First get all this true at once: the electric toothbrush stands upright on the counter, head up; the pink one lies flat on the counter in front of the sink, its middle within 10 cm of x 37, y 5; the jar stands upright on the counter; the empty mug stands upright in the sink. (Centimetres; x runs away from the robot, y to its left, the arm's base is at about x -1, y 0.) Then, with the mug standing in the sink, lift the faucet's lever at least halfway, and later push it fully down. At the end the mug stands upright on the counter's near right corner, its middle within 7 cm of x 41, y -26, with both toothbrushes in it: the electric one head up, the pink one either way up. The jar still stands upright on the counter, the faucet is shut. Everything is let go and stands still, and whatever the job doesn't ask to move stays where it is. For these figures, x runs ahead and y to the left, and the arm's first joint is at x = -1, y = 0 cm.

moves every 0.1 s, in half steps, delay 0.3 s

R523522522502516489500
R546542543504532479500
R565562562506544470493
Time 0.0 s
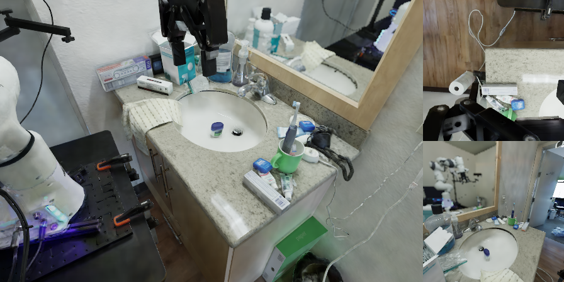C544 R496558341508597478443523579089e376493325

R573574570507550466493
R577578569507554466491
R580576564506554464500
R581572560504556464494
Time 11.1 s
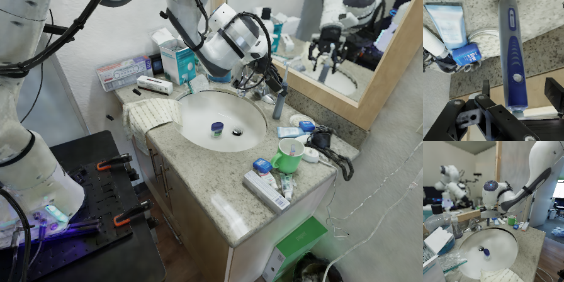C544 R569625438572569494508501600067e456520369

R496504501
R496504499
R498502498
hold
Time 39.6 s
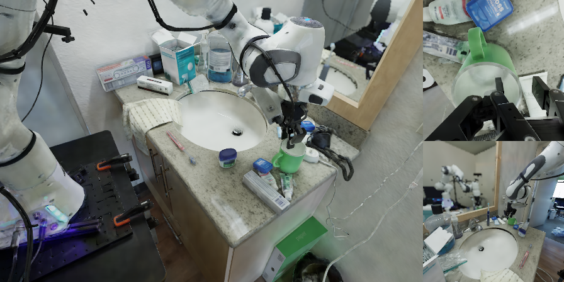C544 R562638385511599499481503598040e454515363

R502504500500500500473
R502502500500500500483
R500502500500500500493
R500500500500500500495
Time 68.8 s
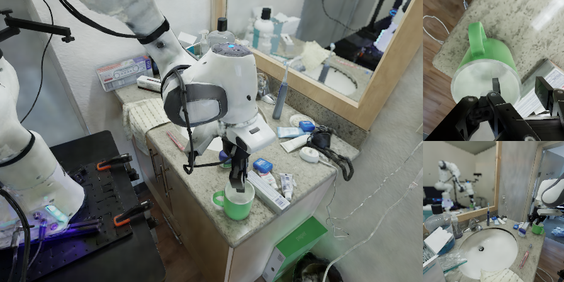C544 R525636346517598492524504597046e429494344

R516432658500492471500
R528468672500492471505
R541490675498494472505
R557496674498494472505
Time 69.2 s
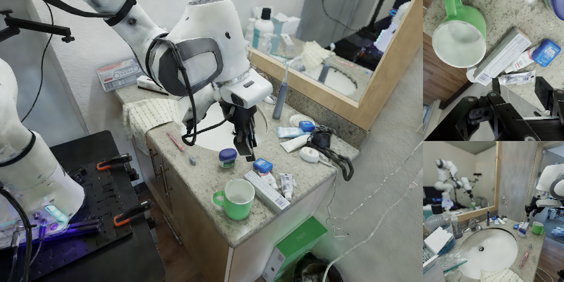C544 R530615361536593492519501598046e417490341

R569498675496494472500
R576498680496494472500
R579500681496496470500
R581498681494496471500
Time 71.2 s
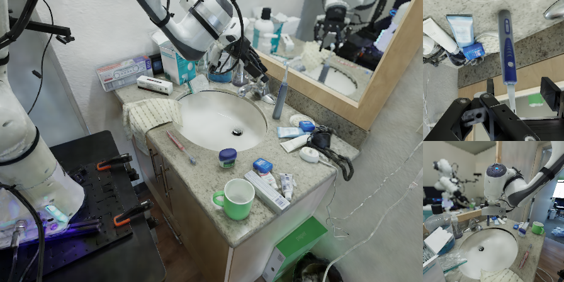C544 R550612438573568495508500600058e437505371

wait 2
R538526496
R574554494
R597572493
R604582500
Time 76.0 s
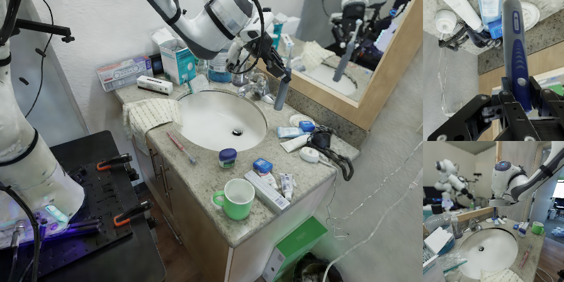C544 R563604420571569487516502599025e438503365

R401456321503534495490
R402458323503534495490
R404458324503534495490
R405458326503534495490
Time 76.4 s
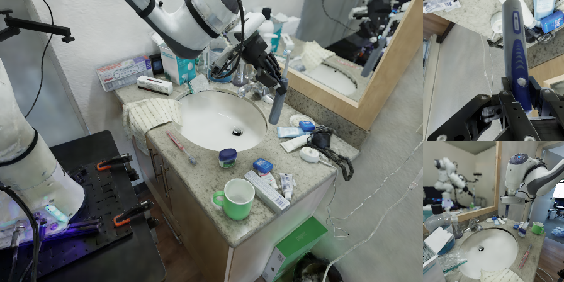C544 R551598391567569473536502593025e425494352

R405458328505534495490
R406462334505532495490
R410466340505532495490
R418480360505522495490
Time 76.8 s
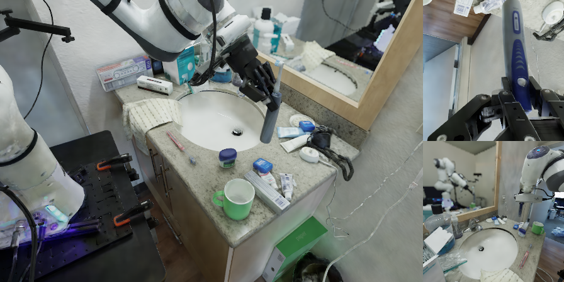C544 R540593365561569461552503585025e411490341

R429494381505512495490
R444526414503504495490
R460552441
R476578473505496495490
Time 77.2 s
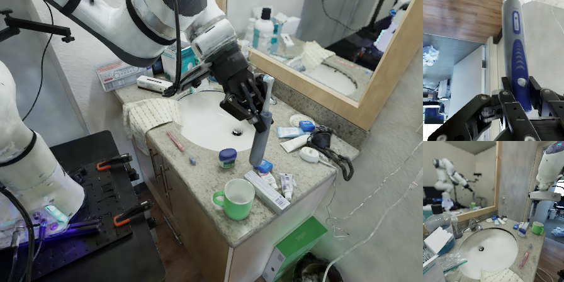C544 R531589344555569453563502578025e401489333

R490592492505496495490
R502614500505498495490
R512632499505498495490
R515630501505500497490
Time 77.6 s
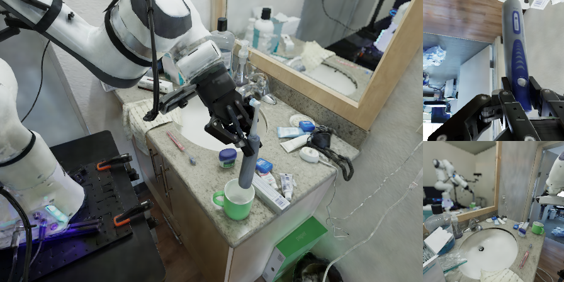C544 R525596334555568452564503577025e397489330

R515622501506500499490
R519590504506500499490
R522566505507498496490
R520538506507498496490
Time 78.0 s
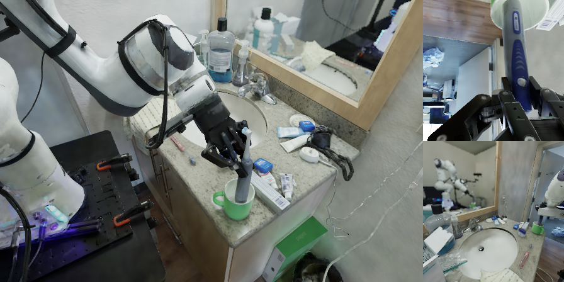C544 R523612333556567452563503577025e407489335

R515522505507498496490
R511510504507498496490
R509506504507498496490
R505504503507498496539
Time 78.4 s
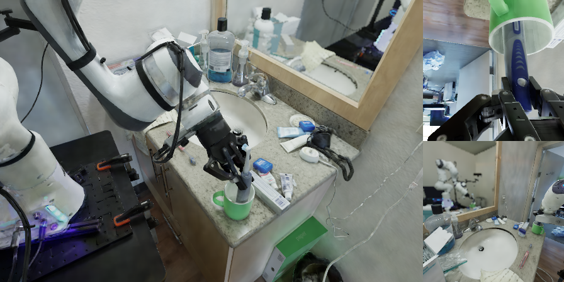C544 R525622333555568451564503577025e417490339

R503506503507498496539
R502506502506500499539
R500506502504500499530
R498506502504500499521
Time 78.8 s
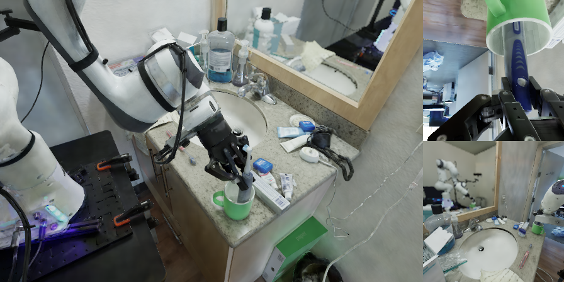C544 R525622333556568452563502577034e418491340

R498508502504500499512
R498506502
R498506500
R498506500
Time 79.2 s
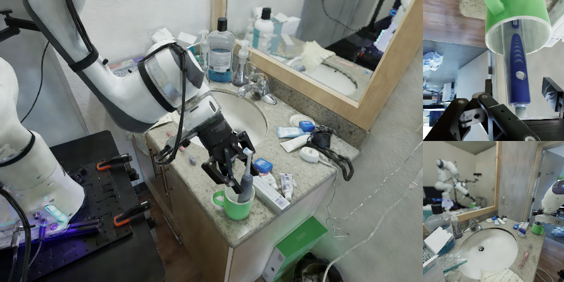C544 R526622334557568453564501577064e418491340

R498504500
hold
hold
hold
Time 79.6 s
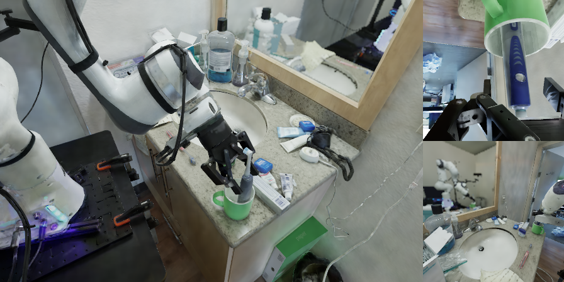C544 R525623334557568454563500577064e418491340

hold
R473488524515502513500
R445478549531506528500
R429476569539508538500
R421472579544506542500
R427490586544504542491
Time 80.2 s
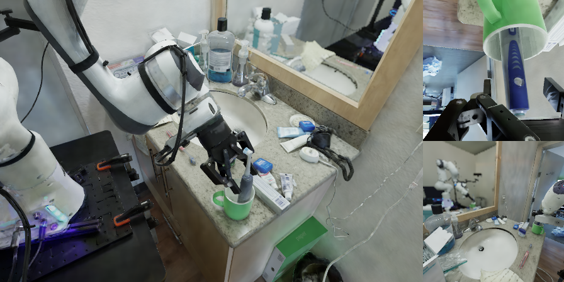C544 R523624337552574457565498576064e417490339

R431512595544502542491
R438530600544502542488
R442542601544502544495
R440546601544502544491
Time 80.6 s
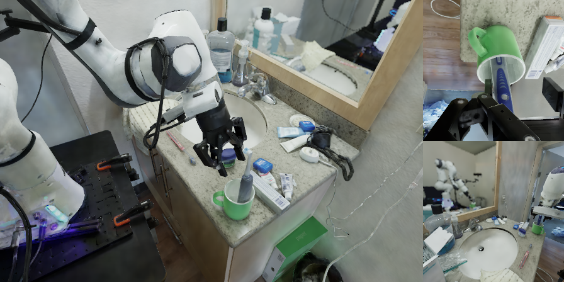C544 R515622349533590473571495571055e411489336

R439548597544502544495
R436544592542502544494
R433540588542502544500
R427534588543502546500
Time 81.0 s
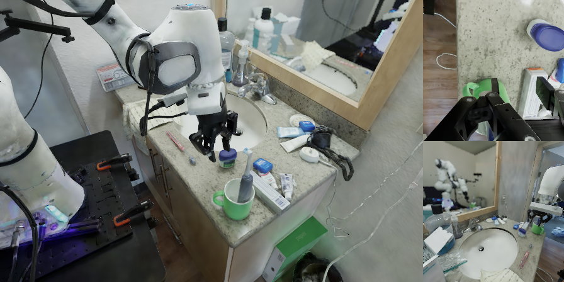C544 R507628363514599496575492566045e413490338

R421530587545502545500
R417526588545500545495
R413522589547500545495
R411520591549502545495
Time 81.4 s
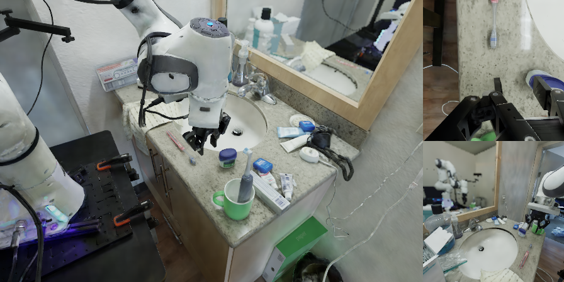C544 R498634374494598517579495561043e417491342

R412520593551504544500
R438512571537500531500
R465504547524498517500
R485496532516496509500
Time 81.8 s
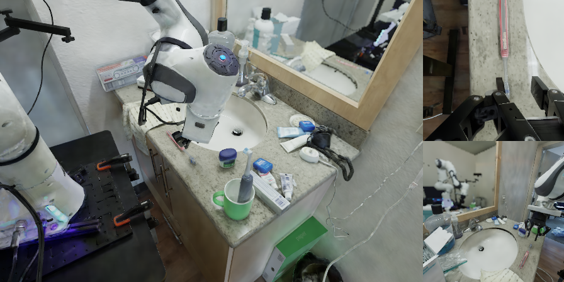C544 R486637384476591535582499557037e421492346

R492488528515498505500
R491486526513498505500
R491486524513498503500
R494490518511498504500
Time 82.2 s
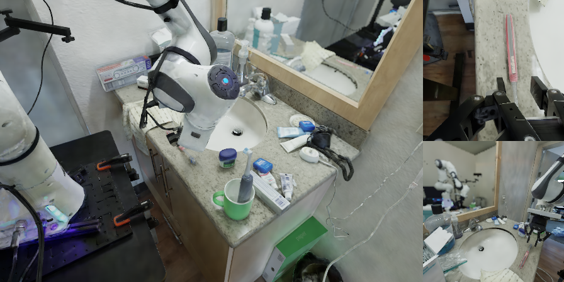C544 R481640388469585542583502556036e425493349

R494494511507498503500
R497498505
hold
hold
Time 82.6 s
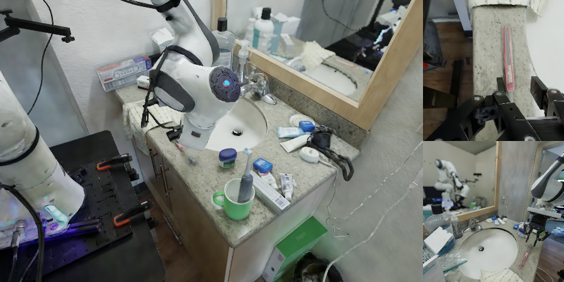C544 R480638391467582547582500557036e425493350

hold
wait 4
R497536505
R493570508
R493582508
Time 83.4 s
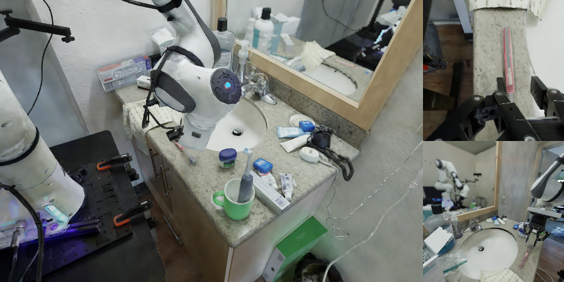C544 R480638391467582547582500557036e426494351

R497582503
R502568500493498497500
R508554498495500497500
R509534496497500495500
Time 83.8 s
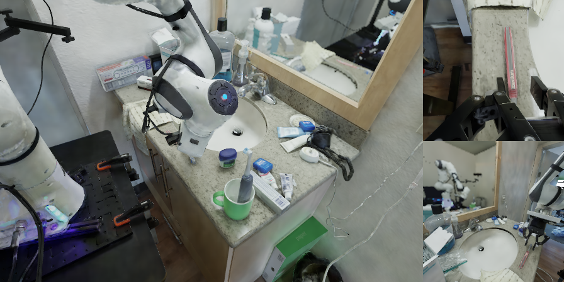C544 R479645393466580549582500557036e430496354

R509520496497500495500
R509510496497500495500
R507506496
R505506497497502495464
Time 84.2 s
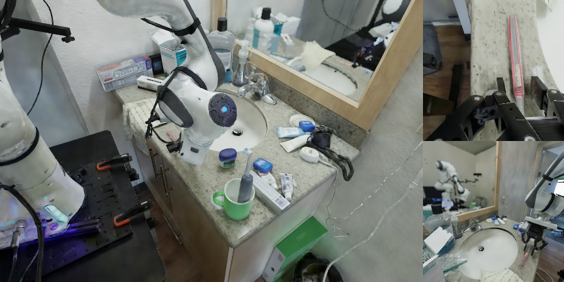C544 R478652393465580548582501558036e435500360

R503506497497502497464
R502506498497500497467
R497504497498500498477
R497504497498500498487
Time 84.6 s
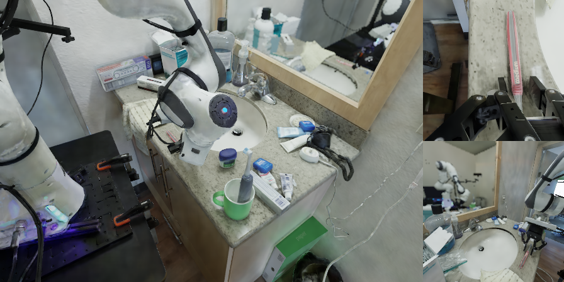C544 R479653393467581548582500557023e436500360

R497502497498500500489
R497502497498500500489
R497502497498500500489
R505452487
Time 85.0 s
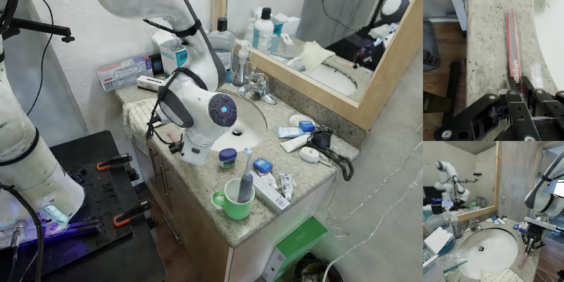C544 R480653393467581548582500557011e435500359

R515400474
R522372469488500490490
R526354468480500482490
R520360471472500473490
R515374474466500468490
R511386477464500465490
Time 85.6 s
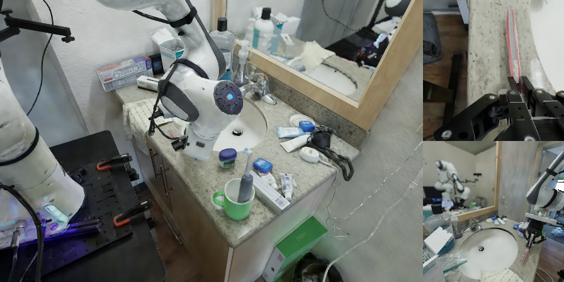C544 R485643388470586541580500560011e428496352

R511396477463498463490
R514402472461498463490
R519406465461500462490
R524408458459500462490
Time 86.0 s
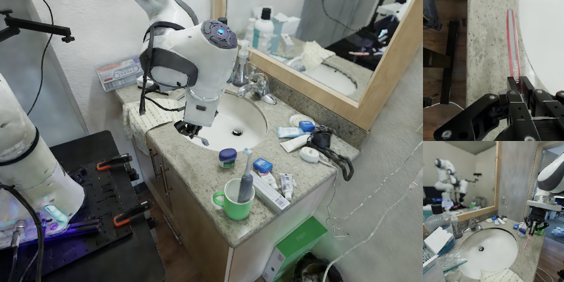C544 R490627384486596523578497562011e412490339

R527408453459500462490
R514434462470504474490
R503460469481506486490
R494480473489506496490
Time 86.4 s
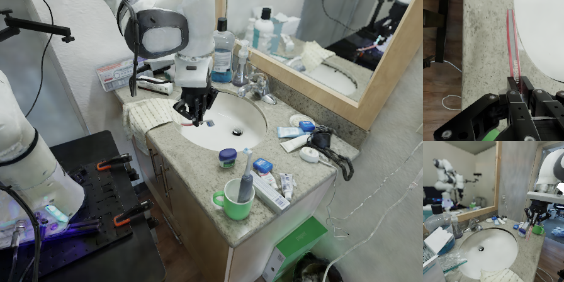C544 R495614381506600503574494567011e401489333

R492490473492506502490
R492492475492506502490
R493492477492506502490
R494492481494504501490
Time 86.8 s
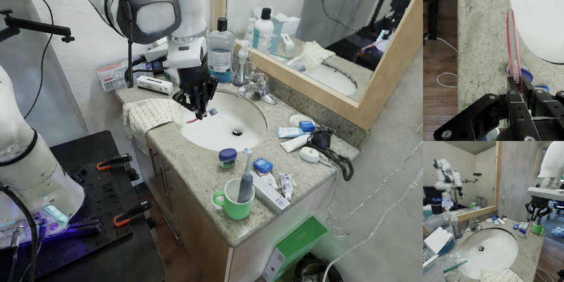C544 R497609380513599498574492567011e396489331

R495492489
R499494494
hold
hold
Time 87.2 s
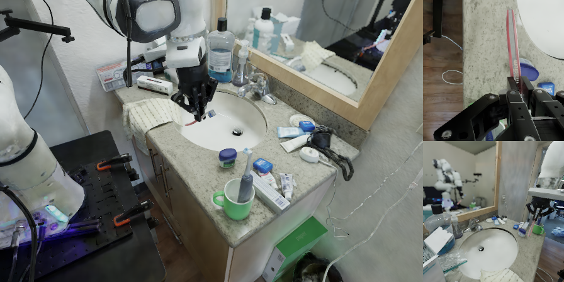C544 R496609377512599495575494566011e395489331

hold
hold
hold
hold
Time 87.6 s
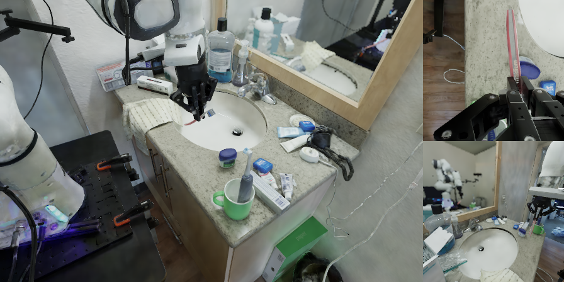C544 R496608377512599494576494565011e394489331

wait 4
R510494481485498487490
R522484458472496473490
R526476443459496462490
R527472437456494456490
R525470435455494455490
R522468432457494454490
R522468432457494454490
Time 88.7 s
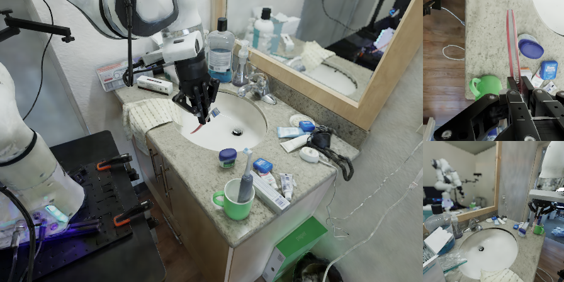C544 R501606369527593476573497569011e392489332

R521468430457492454490
R520470432455492455490
R521474436453494455490
R524480440464496465490
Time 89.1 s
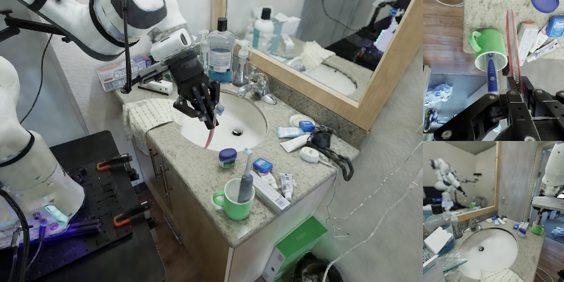C544 R505602360546579459569497572011e388489335

R529488445476496477490
R537502447490498490490
R546512447
R540534460
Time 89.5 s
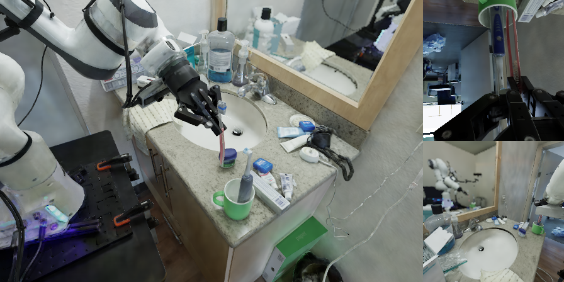C544 R510596349564554445566498575011e386489340

R536554476
R525574492505498503490
R517584502505498505490
R511600506505498505490
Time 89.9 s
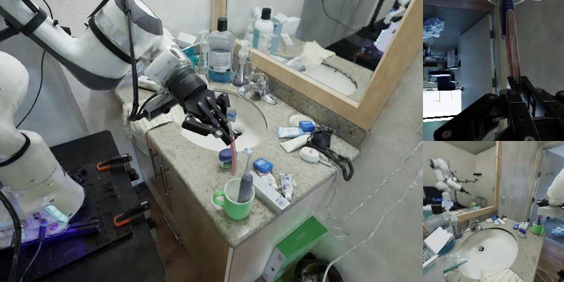C544 R516596341566549443566499575011e391489341

R510612506505500505490
R509614504503500505490
R509612502
R509594504
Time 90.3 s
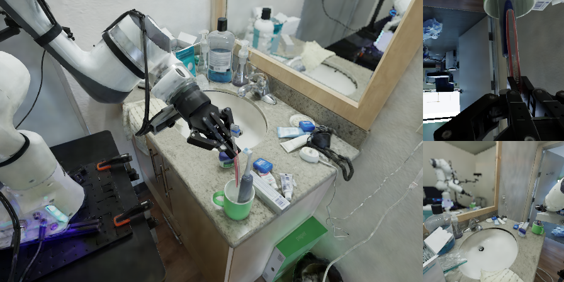C544 R517607341566550444565498576011e402489343

R507580505
R505554505
R503536505
R501520506
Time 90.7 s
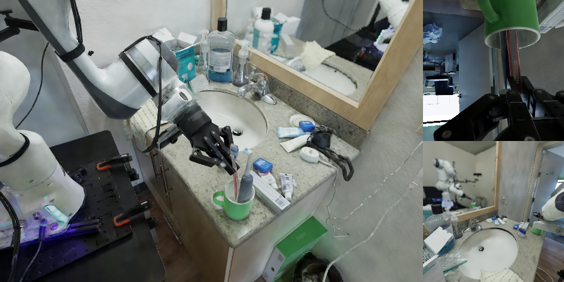C544 R518619340566550444565499576011e413490345

R499514504
R495512503502500502519
R488512503502500502519
R488512503502500502519
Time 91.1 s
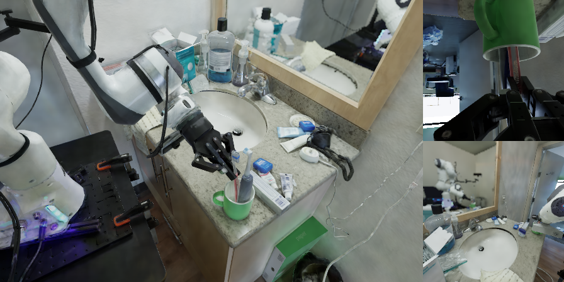C544 R519623340565551444565499576011e419491345

R488510503502500502510
R488510503
R488510503
R488510503
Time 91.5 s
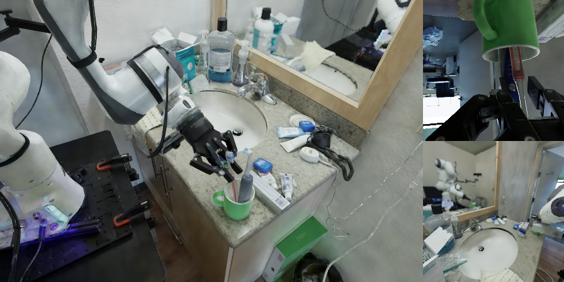C544 R519623340565551444566498575031e419491345

R488510503
R490510502
R494508499
R496504501
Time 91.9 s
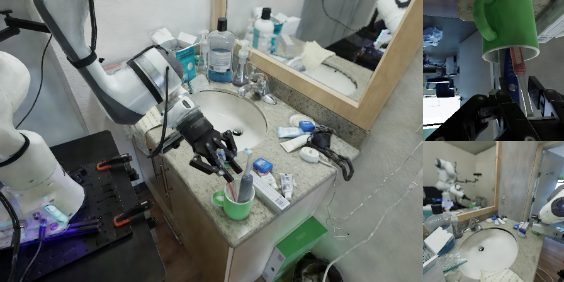C544 R518623341565551444566498575031e419491345

hold
hold
hold
R469466527500500502510
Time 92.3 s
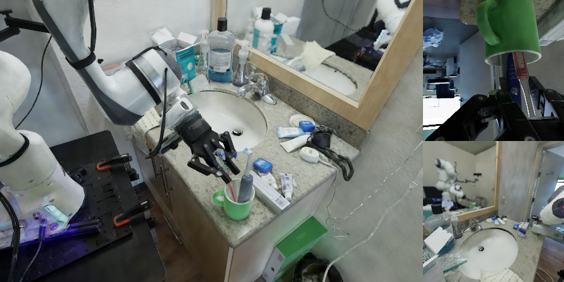C544 R517624341565551444566498575031e419491346

R438432555500500502509
R410398575500500500517
R392368587498498500510
R414390558496496499508
R442420523495496497500
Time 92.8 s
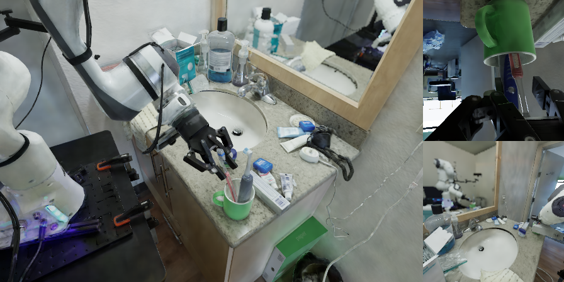C544 R514622345564553444567498575041e415490346

R466456493494500499500
R478480484495502503500
R486490491495502505500
R489492496495502505500
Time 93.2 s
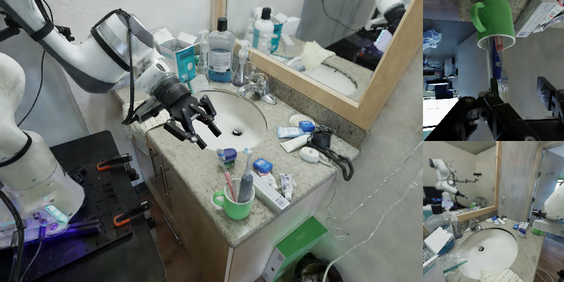C544 R504609356566552446565496576050e395489344

R493492497
R496492499
R498494498
R500496498
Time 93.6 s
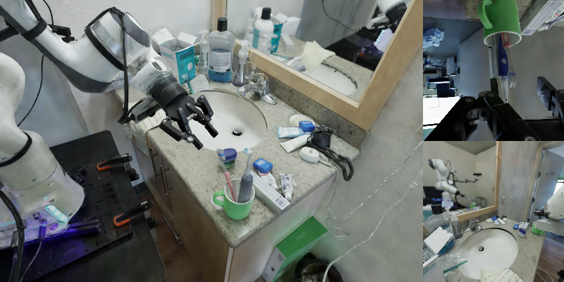C544 R502608354565552445566498575050e391489343

hold
hold
hold
hold
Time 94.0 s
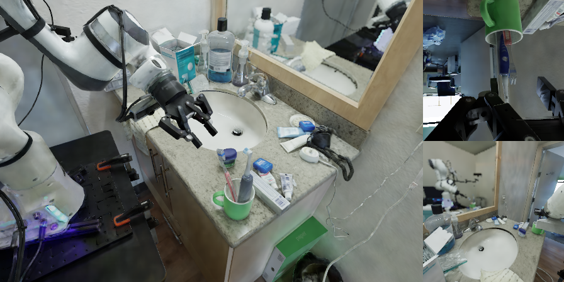C544 R502607354565552444566499575050e391489343

hold
hold
hold
hold
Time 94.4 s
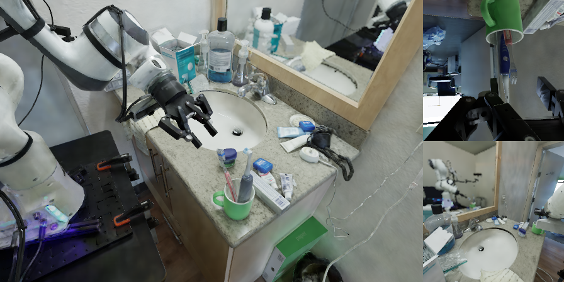C544 R502607354565552444566499575050e391489343

hold
hold
hold
hold
